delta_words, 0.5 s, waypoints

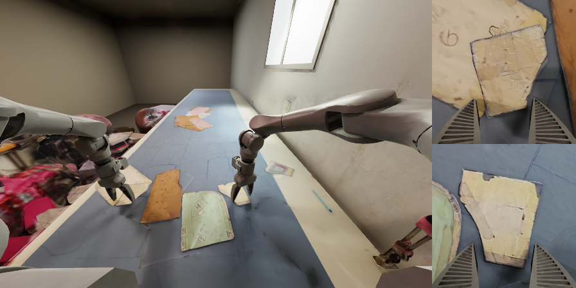R 133 586 468, -1 100 0, 91 1 42, 96. L -476 588 454, 0 100 0, 100 0 -9, 91. Base. Camera 611, 0 50 87, 100 0 0

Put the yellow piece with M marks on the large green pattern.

R down 9 near 1 cw 1 open 1 L down 9 away 1 ccw 1 open 1 B500500500
